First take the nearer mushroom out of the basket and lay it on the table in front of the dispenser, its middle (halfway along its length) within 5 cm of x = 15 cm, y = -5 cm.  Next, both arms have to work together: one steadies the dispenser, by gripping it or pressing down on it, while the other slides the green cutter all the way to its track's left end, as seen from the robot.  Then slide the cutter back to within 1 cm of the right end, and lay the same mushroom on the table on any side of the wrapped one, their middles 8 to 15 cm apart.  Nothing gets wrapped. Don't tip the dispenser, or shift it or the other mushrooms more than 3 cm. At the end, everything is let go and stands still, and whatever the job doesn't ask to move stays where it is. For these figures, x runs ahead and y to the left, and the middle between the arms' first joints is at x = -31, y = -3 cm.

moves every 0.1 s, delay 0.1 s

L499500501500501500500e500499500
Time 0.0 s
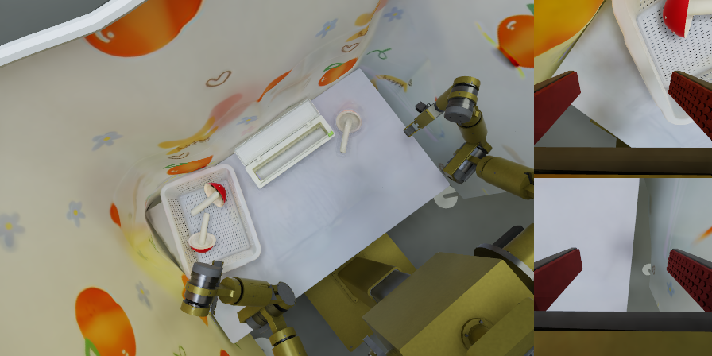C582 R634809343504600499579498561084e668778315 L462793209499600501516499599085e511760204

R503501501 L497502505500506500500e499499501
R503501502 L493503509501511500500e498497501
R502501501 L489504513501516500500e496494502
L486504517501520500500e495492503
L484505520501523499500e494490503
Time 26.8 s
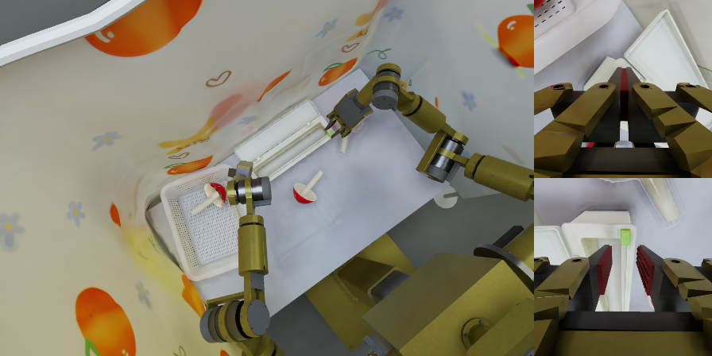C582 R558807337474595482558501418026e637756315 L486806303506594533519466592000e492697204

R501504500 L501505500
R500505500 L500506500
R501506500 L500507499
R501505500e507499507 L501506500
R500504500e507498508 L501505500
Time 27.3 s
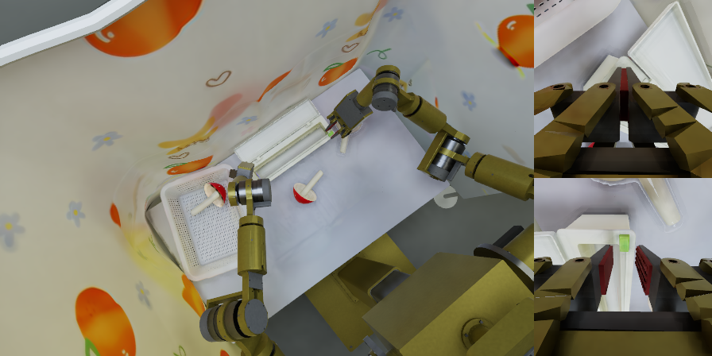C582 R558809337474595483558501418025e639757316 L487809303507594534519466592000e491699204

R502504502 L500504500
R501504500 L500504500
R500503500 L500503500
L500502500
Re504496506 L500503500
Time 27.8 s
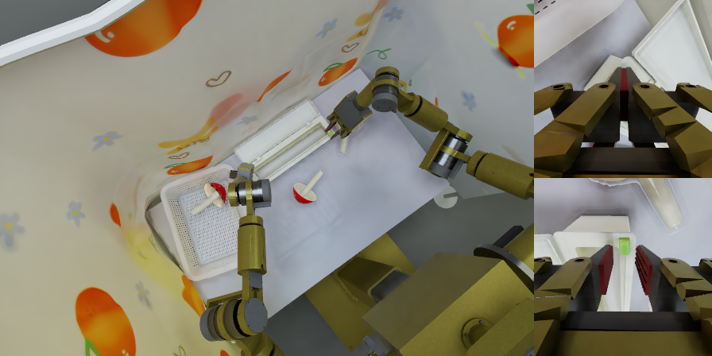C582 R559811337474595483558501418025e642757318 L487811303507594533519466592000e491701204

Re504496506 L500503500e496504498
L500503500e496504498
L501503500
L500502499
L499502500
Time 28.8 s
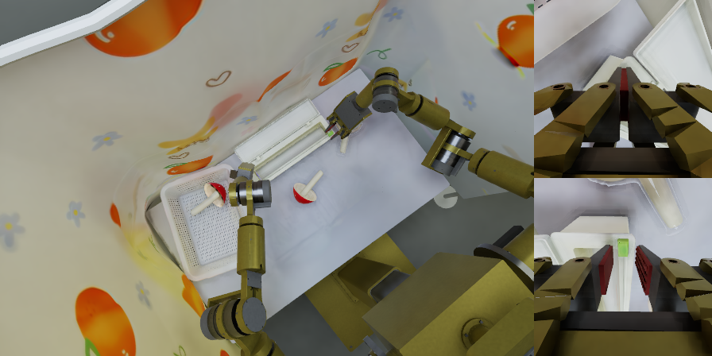C582 R559812337474595482558500418025e643756320 L487813304507594534519465592000e490702204

R498500498
hold
hold
hold
R500500500
R501501501
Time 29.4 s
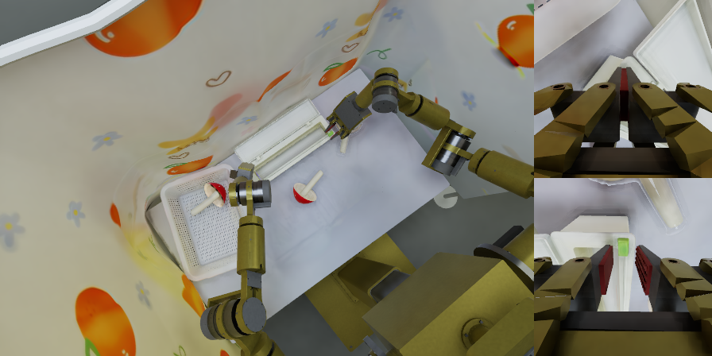C582 R559812337474595483558501418025e643756320 L487813304507594534519465592000e490702204

R501502501
R500503501
R500502501
R500502501
R500502501
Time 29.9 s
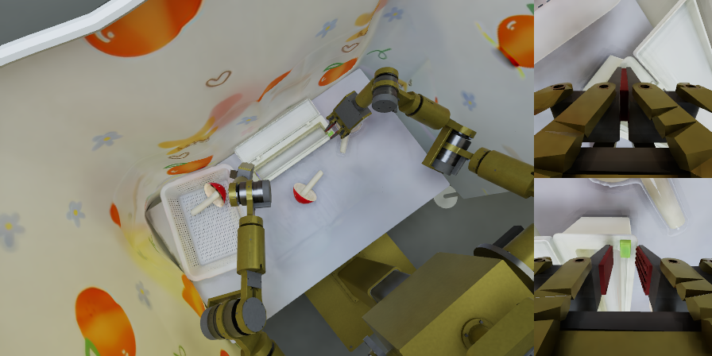C582 R558812337474595483557501418025e644756320 L487813304507594534519465592000e490702204

R500502500
R500502500
R501503500e503497504
R501503500e504497504
R500500500
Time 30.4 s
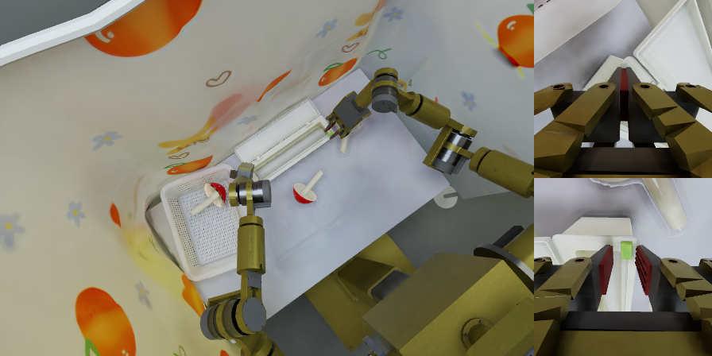C582 R558813337473595483558501418025e644756321 L487813304507594534519465592000e490702204

R500500500
R501500500
R501499500
hold
R499499500500500500495
R498499500500500500495
R498499499500500500492
R498499499500500500492
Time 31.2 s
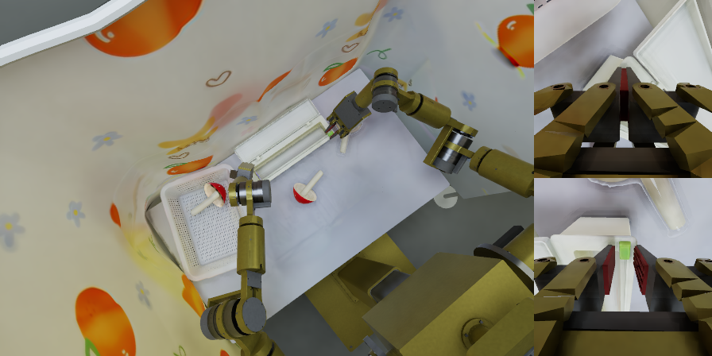C582 R558813337474595482558501418020e645755322 L487813304507594534519465592000e490702204

R499500499500500500492
R500500500500500500493
R500500500500500500495
R500500500500500500495
R500500500500500500495
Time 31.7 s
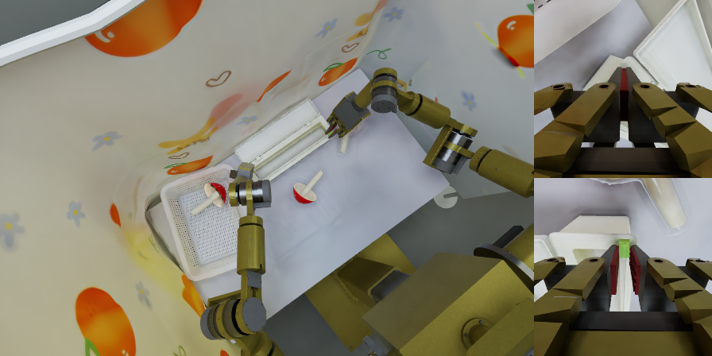C582 R558813337474595482558501418011e644755321 L487813304507594534519465592000e490702204

R500500500500500500506
R495500496
R490500493499500502500
R488499492498501503500
R489499492498501502500
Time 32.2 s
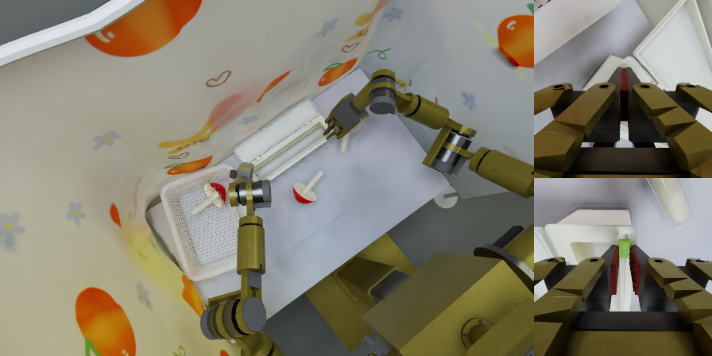C582 R556813336473595482558501418011e643755321 L487813304506594534519465592000e490702204

R487500491498501502500 L502505498
R488500491498500502500 L503507498
R488499491498500503500 L501503499
R492499494 L504507498
R492500494e501498503 L502503499
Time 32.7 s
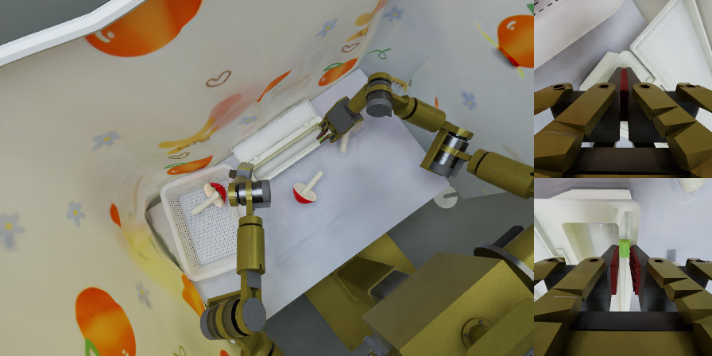C582 R550812332469593480557501417011e641755319 L486813304506594534519465592000e490702204

R489500493499500502500e501497503
R489500492499500503500
R489500492498501502500
R489500492498501502500
R488500491498501502500
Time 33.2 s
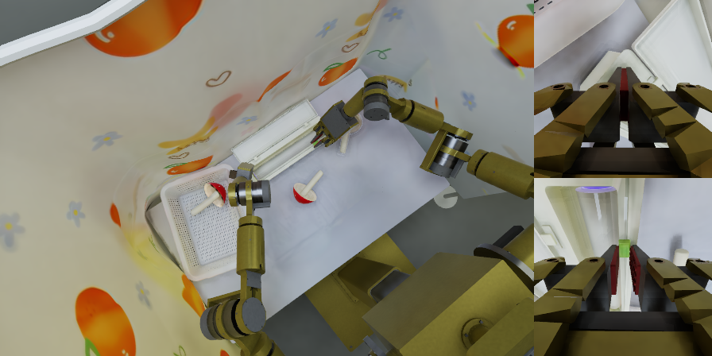C582 R544812327465591477556501417011e641755319 L486813304506594534518465592000e490703204

R488500491498501503500
R492499494e502498503
R493500494e501496504
R491501494499500501500
R488500492498500503500
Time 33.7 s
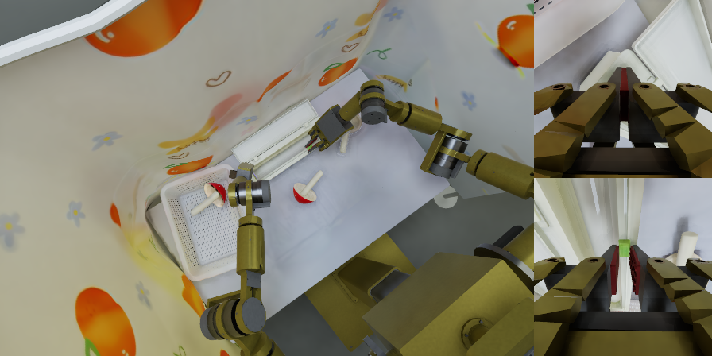C582 R538812323461589475555501416011e640755318 L486813304506594534518465592000e490703204

R489500492499500503500
R488500491499500502500
R488500491498501502500
R488499491498501502500e500498502
R492500494e502496505
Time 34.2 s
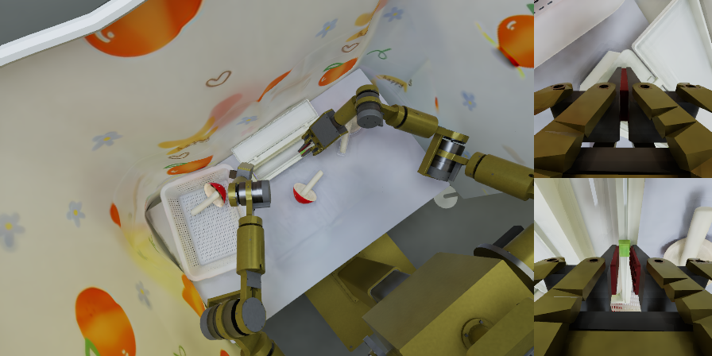C582 R532812319457586473554501416011e638755316 L486813304506594534518465592000e490703204

R494500496500500502500
R490500493499500503500
R488500491498500502500
R488500491498501502500
R489500492499501502500
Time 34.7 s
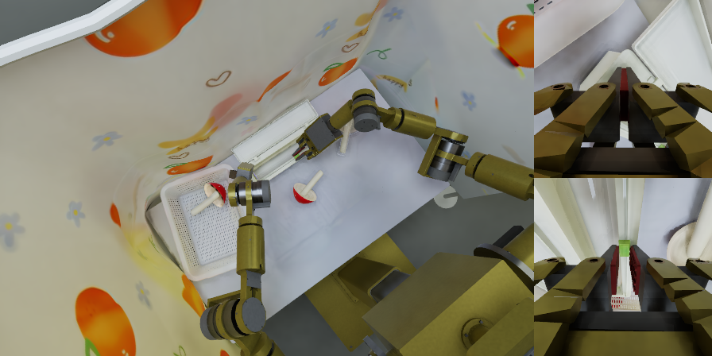C582 R527812316454584472554501416011e637755316 L486813304506594534518465592000e490703204

R489500491499500502500e500497503
R488500491498500503500e500495504
R494500496
R493500495499501501500
R489500493499501502500
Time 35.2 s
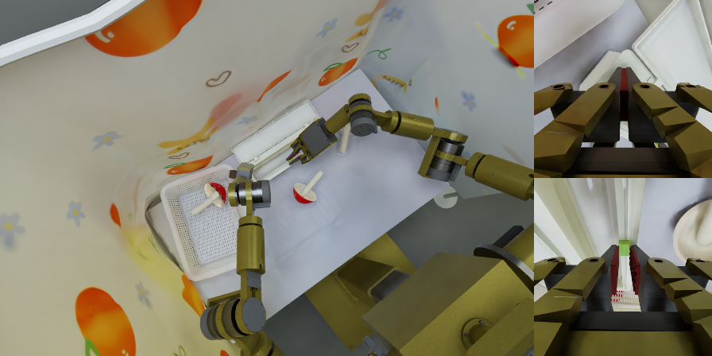C582 R522812312450581470553501415011e637754316 L486813304506594534518465592000e490703204

R488500491498500503500
R488500491498500502500
R488500491499501502500e498495502
R489500491499501503500e500496503
R491501493499500502500
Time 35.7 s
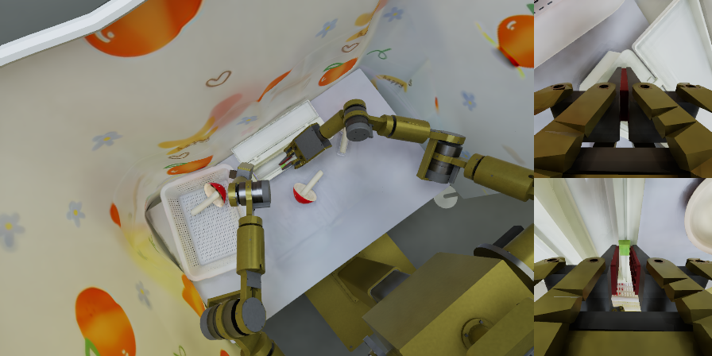C582 R515812307446578469552501414011e635754314 L486813304506594534518465592000e490703204

R493500495
R492500494499500501500
R489500492498501502500
R489500491498501503500
R489500491e498495502
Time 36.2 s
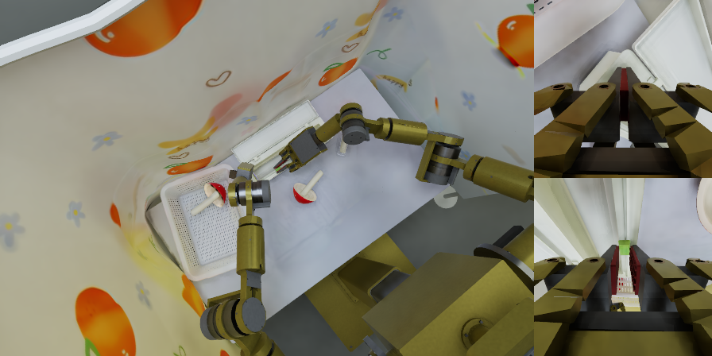C582 R511811304443576467551501414011e633753313 L486813304506594534518465592000e490703204

R489500491499500502500e497492502
R490501493499500502500
R490500493498500502500
R492500494
R493500494499501501500
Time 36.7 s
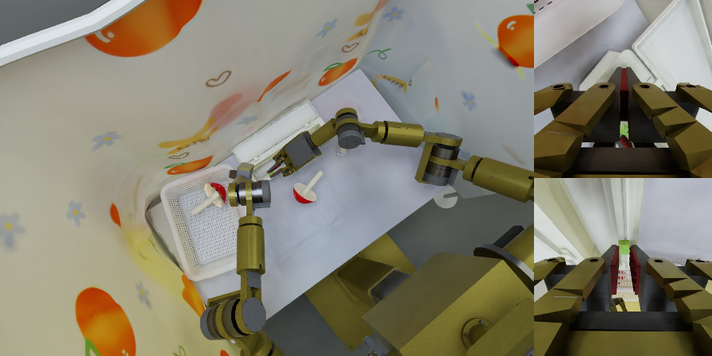C582 R505811300440572466550501414011e631752313 L486813304506594534518465592000e490703204

R492500494499501502500e500497502
R493501494e499495503
R495501496500500501500
R494500496
R495501496499500501500
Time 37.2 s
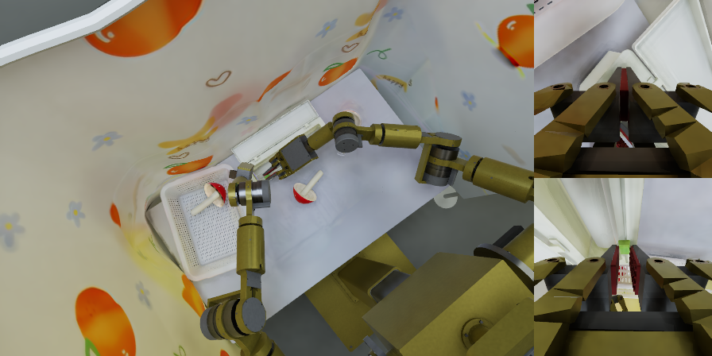C582 R501811298438570466549501413011e630751312 L486813304506594534518465592000e490703204

R495500496
R496500496
R496500496500500501500
R497500497e501497503
R497501498e500495503
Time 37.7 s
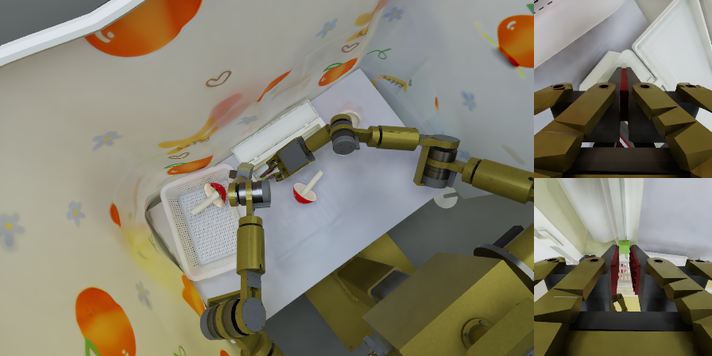C582 R498811296436569465549502413011e629750311 L486813304506594534518465592000e490703204

R498501499499500501500
R498500497
R498500498
R498500498
R498500498
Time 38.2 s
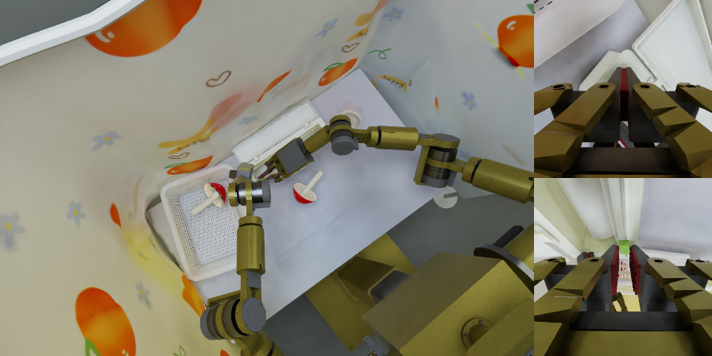C582 R497811295436568465549502413011e628749311 L486813304506594534518465592000e490703204

R498500498
R498500498
R499500498
R499501498
R498500498499500501500
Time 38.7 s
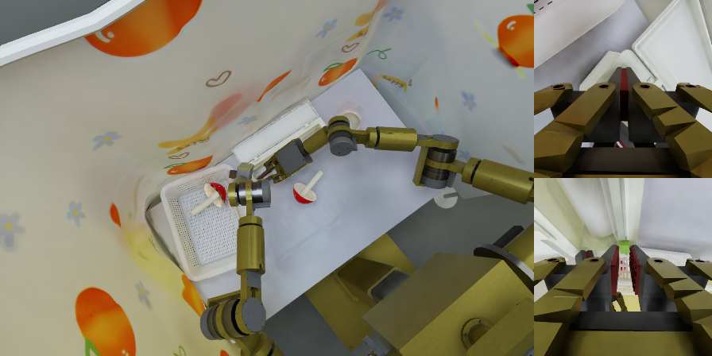C582 R496811294435568465549502413011e627749310 L486813304506594534518465592000e490703204

R498500498
R498501498
R498500498
hold
hold
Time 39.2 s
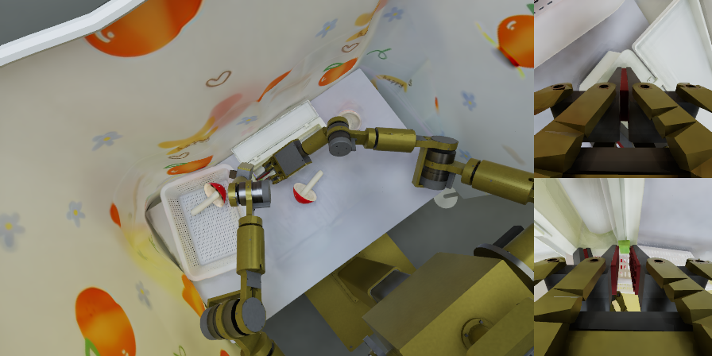C582 R495811294435567464549501413011e626749309 L486813304506594534518465592000e490703204

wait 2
R499500499
R499501498
R498500498
R498500498
hold
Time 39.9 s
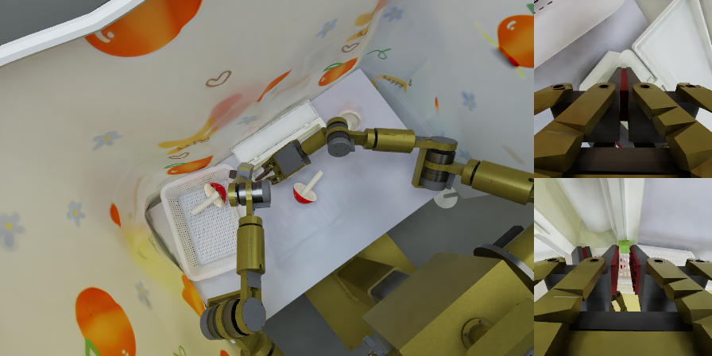C582 R494811293435567464549501413011e626748308 L486813304506594534518465592000e490703204

hold
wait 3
R499500499 L500501500
R499500498
R499500498
R499500499
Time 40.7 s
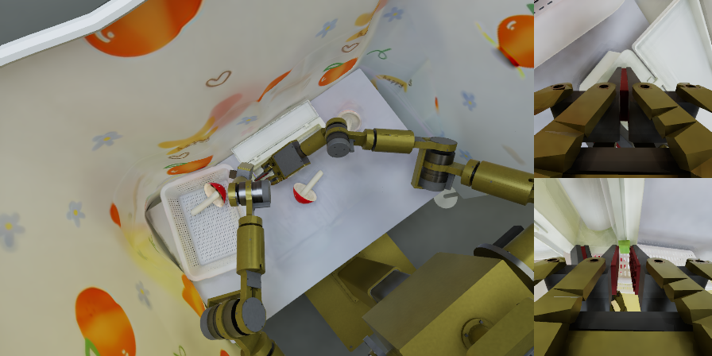C582 R494811293435567464549502413011e625748308 L486813304506594534518465592000e490703204

hold
hold
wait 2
R499500498
R498500497
R503500502
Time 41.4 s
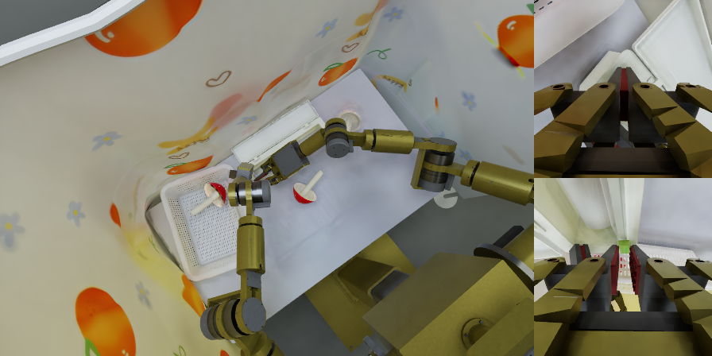C582 R493811292435567464549501413011e625748308 L486813304506594534519465592000e490703204

R509500506501500499500
R512500508
R512501508501500498500
R512501508
R512500509501499498500
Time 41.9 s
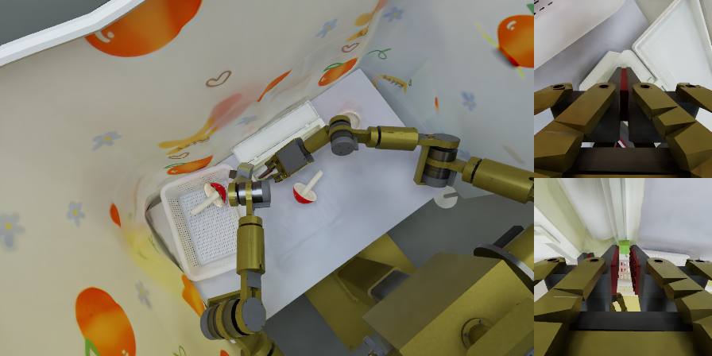C582 R499811296437569465549501413011e629749312 L486813304506594534519465592000e490703204

R513501508e507498509
R508500506501500499500
R509500506501500498500
R511500507501500497500
R512500508502499497500
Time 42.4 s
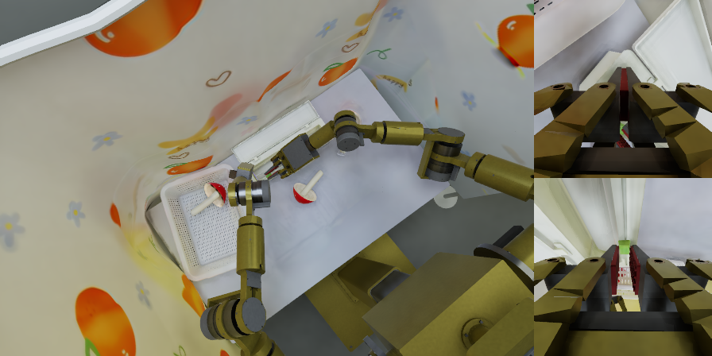C582 R504811299439571466550501413011e632749315 L486813304506594534519465592000e490703204

R512500508502499498500
R512500509501500498500e505504503
R512501508501500498500e504503502
R511500507501499498500
R508500506
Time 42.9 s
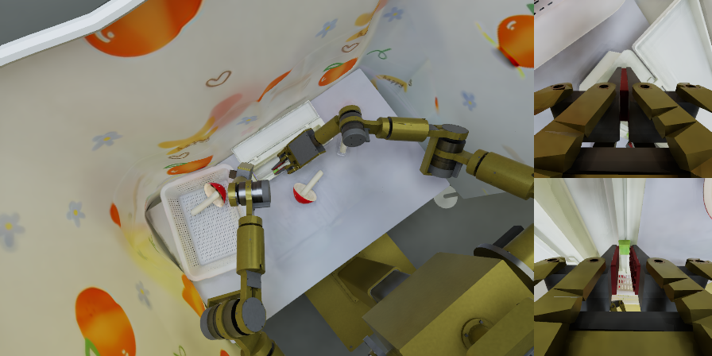C582 R510811303442575467551501414011e635749318 L486813304506594534519465592000e490703204

R508500506501500498500
R511500508502500497500
R512500509502499497500
R511500508
R511500508501500498500e504504501
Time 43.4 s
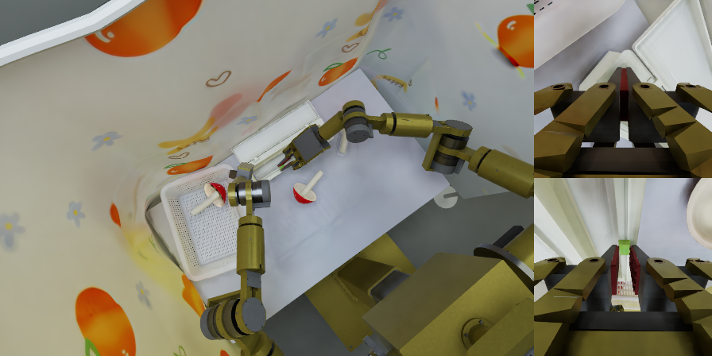C582 R515811307446578468552501415011e637748320 L486813304506594534519465592000e490703204

R512500509502500497500e503503501
R511500508501499498500
R508500505
R508500506501500498500
R511500508502500497500
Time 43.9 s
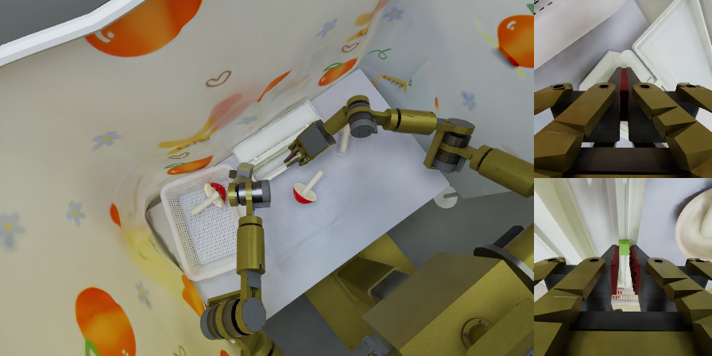C582 R521811310450581469553501415011e639748322 L486813304506594534519465592000e490703204

R512500508502499497500
R512500509
R511500508501500498500
R512501509502500497500
R512500509502499498500e503503501
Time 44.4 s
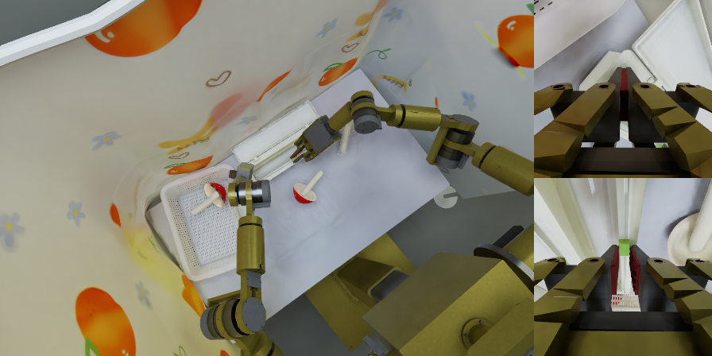C582 R526812314453583471554500416011e641747324 L486813304506594534519465592000e490703204

R508500506e502505499
R507500505501500498500
R511500507501500497500
R512500508501499498500
R511500508502499498500
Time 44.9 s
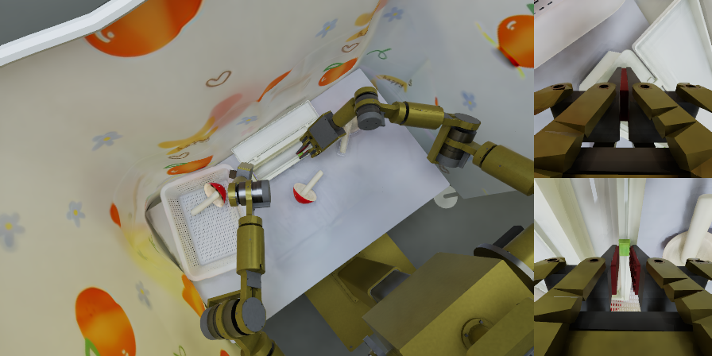C582 R532812318457586473554500416011e643747325 L486813304506594534518465592000e490703204

R512500508502500498500
R512500509502500498500
R512500509501499497500
R508500506
R508500506501500498500e502503500
